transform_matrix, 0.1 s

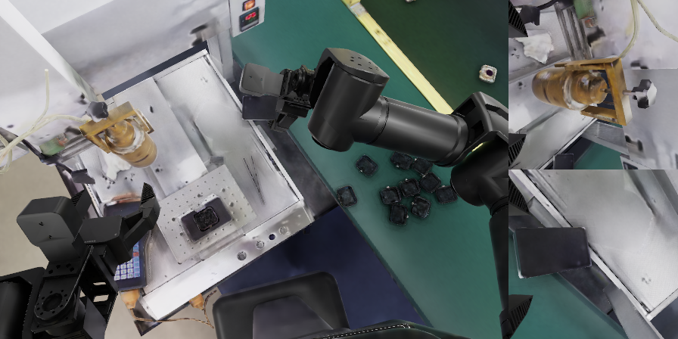R 532 -91 44, 34 20 -92, 89 -39 24, 82. L 371 233 211, 80 -12 -59, -13 -99 2, 94. Camera 208 38 754, 25 -6 -97, -23 -97 0
right matrix: 0.313 0.887 0.339 0.532 0.899 -0.392 0.196 -0.091 0.307 0.244 -0.920 0.044; gripper: 0.082
left matrix: 0.586 -0.126 0.800 0.371 -0.056 -0.992 -0.115 0.233 0.808 0.023 -0.588 0.211; gripper: 0.094

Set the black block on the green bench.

right matrix: 0.294 0.891 0.346 0.534 0.913 -0.369 0.174 -0.085 0.283 0.264 -0.922 0.044; gripper: 0.083
